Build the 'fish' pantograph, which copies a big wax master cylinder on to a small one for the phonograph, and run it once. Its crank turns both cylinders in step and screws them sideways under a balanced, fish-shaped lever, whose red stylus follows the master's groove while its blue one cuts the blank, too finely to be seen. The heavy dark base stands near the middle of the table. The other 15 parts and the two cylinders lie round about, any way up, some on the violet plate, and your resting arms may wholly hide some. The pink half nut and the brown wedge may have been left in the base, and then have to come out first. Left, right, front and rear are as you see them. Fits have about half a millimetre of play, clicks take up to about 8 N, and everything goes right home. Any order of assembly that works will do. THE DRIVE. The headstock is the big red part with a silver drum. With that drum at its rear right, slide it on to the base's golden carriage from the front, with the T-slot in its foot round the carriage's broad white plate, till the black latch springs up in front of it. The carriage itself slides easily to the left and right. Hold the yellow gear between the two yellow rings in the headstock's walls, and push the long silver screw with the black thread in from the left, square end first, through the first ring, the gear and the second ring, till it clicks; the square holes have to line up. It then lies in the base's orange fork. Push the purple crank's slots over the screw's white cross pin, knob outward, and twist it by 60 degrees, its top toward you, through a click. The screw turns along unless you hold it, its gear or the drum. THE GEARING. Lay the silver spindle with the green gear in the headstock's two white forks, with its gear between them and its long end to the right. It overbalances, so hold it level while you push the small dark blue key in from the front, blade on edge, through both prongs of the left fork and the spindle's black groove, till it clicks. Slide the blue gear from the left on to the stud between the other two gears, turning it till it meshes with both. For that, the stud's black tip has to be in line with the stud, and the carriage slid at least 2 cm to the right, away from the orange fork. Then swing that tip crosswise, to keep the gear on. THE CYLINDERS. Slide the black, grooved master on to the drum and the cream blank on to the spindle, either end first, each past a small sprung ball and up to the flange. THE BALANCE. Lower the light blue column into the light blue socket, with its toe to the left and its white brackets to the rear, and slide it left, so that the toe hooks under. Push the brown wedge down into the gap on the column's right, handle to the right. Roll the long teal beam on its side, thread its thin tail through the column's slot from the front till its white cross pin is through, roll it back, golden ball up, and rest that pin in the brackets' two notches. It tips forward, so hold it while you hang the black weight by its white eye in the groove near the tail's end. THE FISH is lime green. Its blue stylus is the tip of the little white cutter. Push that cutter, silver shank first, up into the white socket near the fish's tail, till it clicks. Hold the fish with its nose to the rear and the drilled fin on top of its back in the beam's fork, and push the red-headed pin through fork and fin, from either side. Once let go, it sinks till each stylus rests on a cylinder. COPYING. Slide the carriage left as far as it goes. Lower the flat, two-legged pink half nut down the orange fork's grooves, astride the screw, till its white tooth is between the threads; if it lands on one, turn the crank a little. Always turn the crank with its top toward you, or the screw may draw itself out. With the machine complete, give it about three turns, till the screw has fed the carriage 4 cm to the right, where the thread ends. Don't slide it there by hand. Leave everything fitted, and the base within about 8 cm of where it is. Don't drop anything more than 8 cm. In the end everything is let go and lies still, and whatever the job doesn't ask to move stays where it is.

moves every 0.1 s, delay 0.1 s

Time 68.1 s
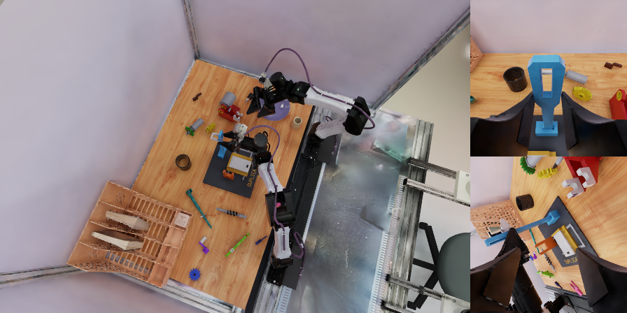C573 R521788393420559496558579519084 L486788363405500531531503595034

L499495499504499500490
L499495499504499500490
L499495499504499500490
L499493499504499501490
L499492499503499501490
L499492499503499501490
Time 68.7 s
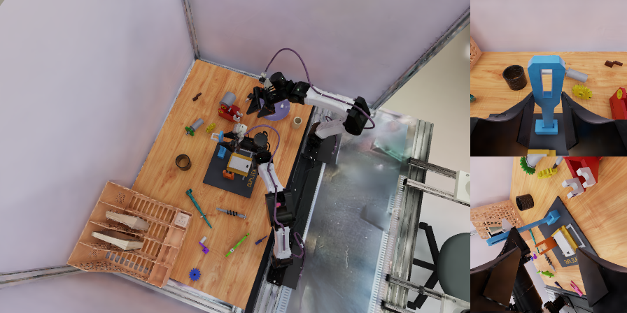C573 R521788393420559496558579519084 L486789363405501531531503595034

L499492499503499501490
L499492499503499501490
L499492499503499501490
L499492499503499501490
L499492499503499501490
L499493499503499501490
L499493499503499501490
L499494500
L500495501
L500496501
